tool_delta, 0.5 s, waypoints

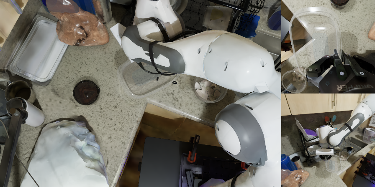R 0 1046 429, -11 98 -14, -51 6 86, 13. Camera 1211, 0 97 26, 100 0 0

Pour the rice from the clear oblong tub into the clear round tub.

R489540619525483508487
